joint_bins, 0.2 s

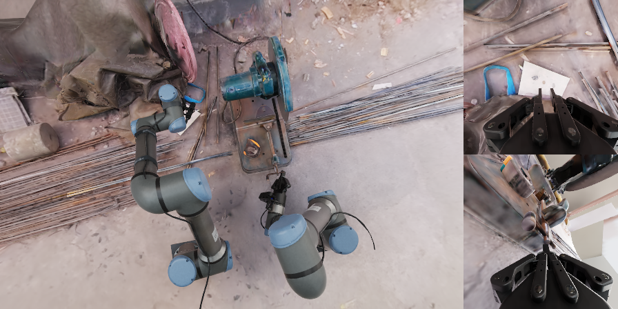R joints 11 -124 -154 -59 38 98, 321 -194 104, 88 -40 -24, 0 -50 87, 0. L joints -84 -134 -83 -53 90 125, 717 268 103, 0 0 -100, -87 50 0, 20. Camera 252 84 1467, 15 -3 -99, -18 -98 0

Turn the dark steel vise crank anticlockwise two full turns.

129 140 125 119 129 128 0 128 128 128 128 128 128 59
